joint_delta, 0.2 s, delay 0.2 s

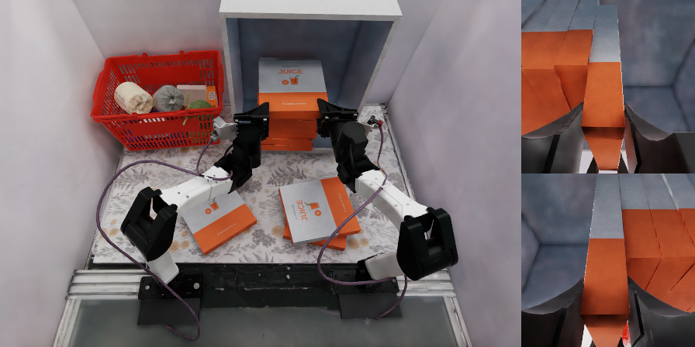R joints 18 81 54 27 16 90, 452 -170 321, 100 3 0, 0 0 -100, 35. L joints -44 99 72 26 -41 -90, 443 4 320, 100 -4 -1, 1 0 100, 36. Camera -168 29 962, 52 -1 -86, -3 -100 0

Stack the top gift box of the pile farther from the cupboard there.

R501498498501489505465 L500500499506492501464
